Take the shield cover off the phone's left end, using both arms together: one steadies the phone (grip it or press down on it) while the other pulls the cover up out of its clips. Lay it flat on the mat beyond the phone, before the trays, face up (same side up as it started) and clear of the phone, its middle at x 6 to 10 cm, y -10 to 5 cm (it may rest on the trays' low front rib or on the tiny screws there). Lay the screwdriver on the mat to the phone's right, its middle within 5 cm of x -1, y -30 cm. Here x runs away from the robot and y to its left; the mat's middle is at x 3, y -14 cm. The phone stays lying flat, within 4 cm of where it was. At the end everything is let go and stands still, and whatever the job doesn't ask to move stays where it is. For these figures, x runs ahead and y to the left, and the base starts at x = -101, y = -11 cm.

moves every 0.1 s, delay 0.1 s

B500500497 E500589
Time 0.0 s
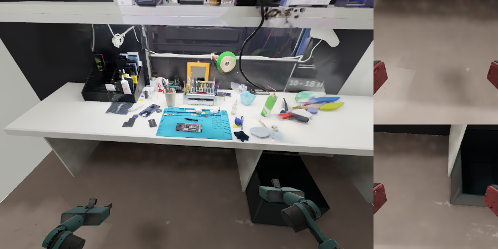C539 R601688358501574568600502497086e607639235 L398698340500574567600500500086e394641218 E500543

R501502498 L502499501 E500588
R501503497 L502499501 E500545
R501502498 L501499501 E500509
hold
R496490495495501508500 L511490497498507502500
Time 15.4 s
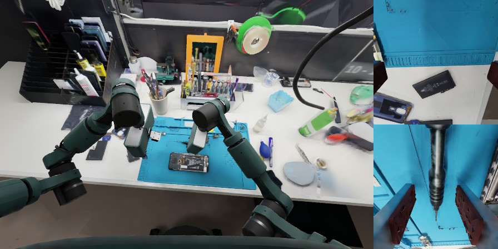C557 R503658329471595507476500403034e554614261 L464638317500600499490499401086e413610287 E500557

R500503500500500500467
R501501500500500500467
R501500500500500500482
R500501500500500500487
R500501500500500500487
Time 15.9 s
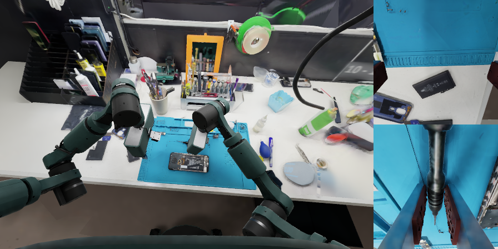C557 R503658329471595508476500403014e554613262 L464638317500600499490499401086e413610287 E500557

R500500500500500500487
R500493500
R500485500
R500478500
R500474500
R499484500
R499496500
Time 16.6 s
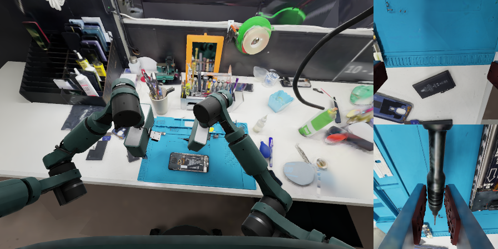C557 R503649329472596508476501403014e554612263 L464638317500600499490499401086e413610287 E500557

hold
hold
R509500497500492500490
R517499493500483500490
R527499490500476500490
R532499488500471500490
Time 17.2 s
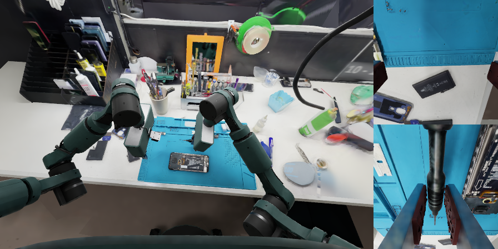C557 R509649326470596501500501400014e558613265 L464638317500600499490499401086e414610287 E500557

R535499488499470500490 Le506504495
R535498487499470500490 Le507505494
R535498487500469500490
R535499488500469500490
R535499488500470499490
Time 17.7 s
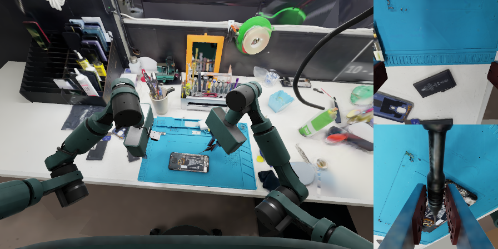C557 R528649318475595483556500417014e569616270 L464638317500600499490499401086e415611286 E500557

R535499487500470499490
R535499487500469500490
R536500488500469500490 Le507504495
R529512490500475499490 Le507504494
R522523492500481499490
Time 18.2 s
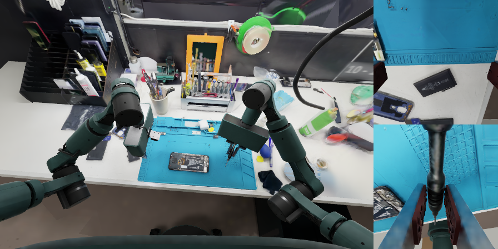C557 R546650312488596474591500460014e580617273 L464638317500600499490499401086e416612285 E500557

R512522495500491500490
R504517499
R501512500e497504494
R500509500e496503495
R499505500500500500521
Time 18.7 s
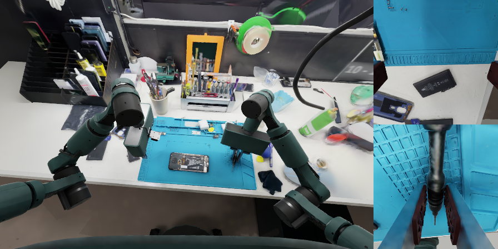C557 R549658311491596473594500467014e584620270 L464638317500600499490499401086e417612285 E500557

R500502500500500500521 Le504502497
R500500500500500500513 Le504502497
hold
hold
hold
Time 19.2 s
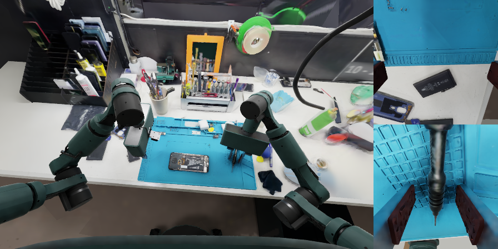C557 R549658311490596473594500467034e583620270 L464638317500600499490499401086e418612284 E500557

R500489500
R500478500
R491472500500506503478 L509502498500500500484
R481471499500513505478 L518503495500500500484
R461483499501521508490 L528505491500500500493
R444495499502528511500 L534507489
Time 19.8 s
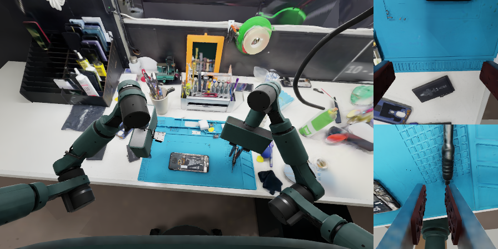C557 R540647311479595477586506449014e577619268 L470640315499600499490499400072e423612283 E500557

R439499497502529512500 L536508489e529501487
R439499497502529512500 L536508489e530501485
R440502497502526511500 L530517490
R441505496501523510500 L522525493
R464512497500512505500 L510523496
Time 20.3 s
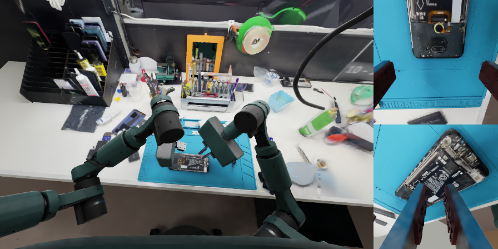C557 R508648310453588498546523414013e563622254 L487648310500600499490499401071e433613277 E500557

R486518498 L503517499e504510486
R497512500e498501493 L501509500e505507489
R500503500 L501503498
hold
hold
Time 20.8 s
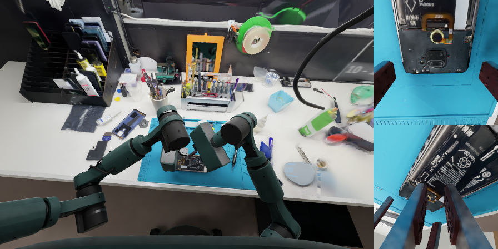C557 R504652310452588499544523413013e560623248 L487653310499600498490498401071e434615274 E500557

hold
R505505500 L504502501501501500500
R510511499 L509505501
R507511499 L506507500
R502508500 L502506500e506505489
R500505500 L500505500e507506487
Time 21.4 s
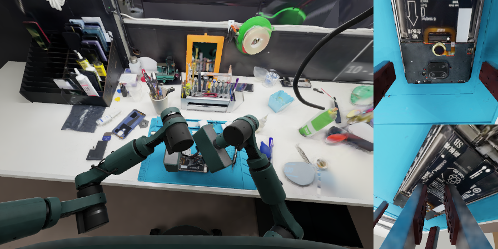C557 R507655310452588499544523413013e561624247 L490655310499600500489500401071e435615273 E500557

R499503500 L501504498
L500503499
hold
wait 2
L499502501
L497505501
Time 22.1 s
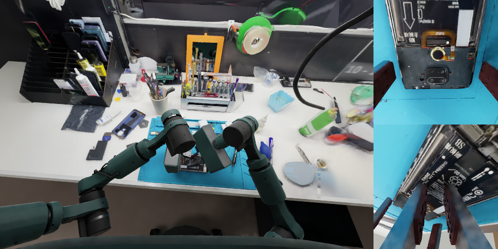C557 R506656310452587499544524413013e562624247 L490656310499600500489500401071e437616270 E500557

L498506501
L499506500e503504491
L500503500e504504491
hold
hold
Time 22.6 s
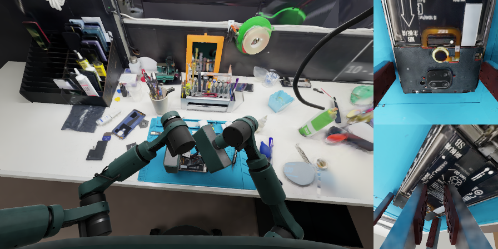C557 R506656310452587499544524413013e562624247 L489658310499600500489500401071e438617269 E500557

hold
L500495500
L500489500
L499490499
L499493499
L499501499e504503492
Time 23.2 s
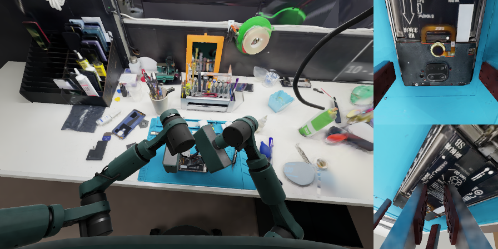C557 R506656310452587499544524413013e562624247 L489655310499600499489499401071e438617268 E500557

L500507500e504505489
L500506499
hold
hold
hold
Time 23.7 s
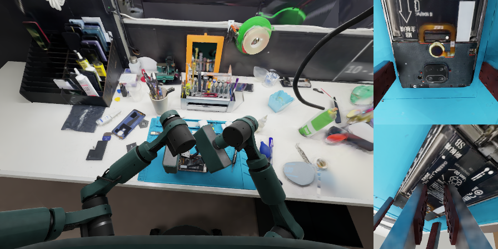C557 R506656310452587499544524413013e562624247 L489656310499600499489499401071e440617267 E500557

L501501501
L501502502
L501503501
L501505500
L500503500
Le503502495
